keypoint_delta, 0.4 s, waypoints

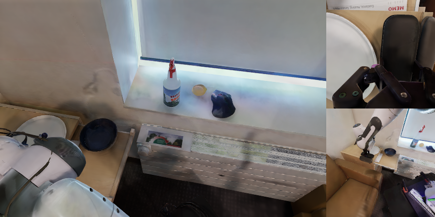R -611 937 384, 6 98 20, -18 21 -96, 52. Camera 988, 0 79 61, 100 0 0

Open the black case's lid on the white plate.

R496507503487507467501492544
